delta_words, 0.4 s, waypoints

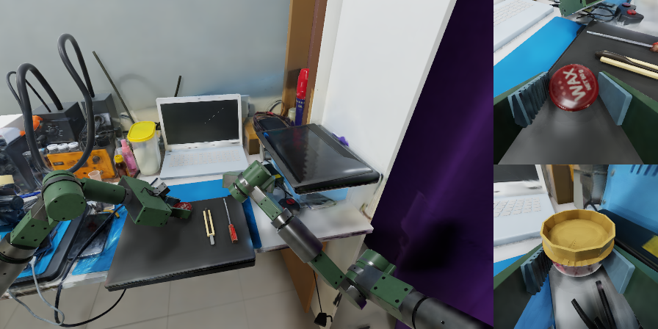R 25 489 688, 17 46 87, 98 0 -19, 53. L -190 452 490, 57 66 48, 64 0 -77, 56. Base. Head -12 33. Camera 510, 0 54 84, 100 1 0

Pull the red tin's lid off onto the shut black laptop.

R left 2 down 3 tipaway 0 open 13 L down 5 tipaway 0 open 16 B500500500 E501500
